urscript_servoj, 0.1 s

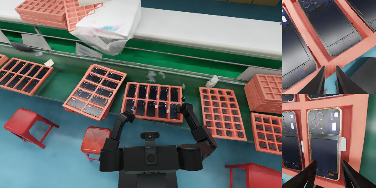R joints -24 35 26 -89 -56 -30 76, 464 -286 63, 25 25 -94, -14 -95 -29, 45. L joints 13 -14 -17 93 22 -22 -66, 442 113 41, 45 -38 -81, -64 -76 0, 19. Camera -149 40 1312, 54 0 -84, -3 -100 -2
servoj([-0.4271, 0.6160, 0.4545, -1.5471, -0.9847, -0.5153, 1.3341]) # right
rq_move(141) # right
servoj([0.2303, -0.2528, -0.3016, 1.6175, 0.3853, -0.3843, -1.1544]) # left
rq_move(207) # left

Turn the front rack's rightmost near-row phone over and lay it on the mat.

servoj([-0.4254, 0.6095, 0.4727, -1.5092, -0.9827, -0.4946, 1.3161]) # right
rq_move(137) # right
servoj([0.2336, -0.2556, -0.2982, 1.6187, 0.3902, -0.3828, -1.1649]) # left
rq_move(204) # left
